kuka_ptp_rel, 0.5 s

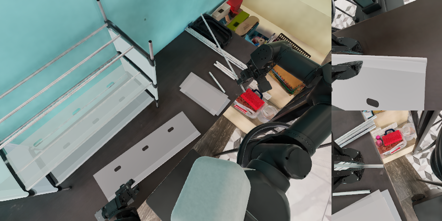R joints 72 -81 -60 -80 76 -67 20, 230 -674 75, 5 -15 -99, 42 90 -11, 9. L joints -4 59 -42 -137 153 -48 63, 281 173 15, 9 -27 -96, 98 -14 14, 16. Camera 206 16 996, 24 -25 -94, -72 -69 0

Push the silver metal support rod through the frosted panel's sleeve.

R: PTP_REL {A1 -0.72, A2 2.12, A3 0.36, A4 -3.73, A5 -11.69, A6 2.02, A7 12.67}
R: GRIP(0.0)
L: PTP_REL {A1 0.73, A2 0.34, A3 0.75, A4 -0.41, A5 0.53, A6 -0.24, A7 -0.85}
L: GRIP(0.0)
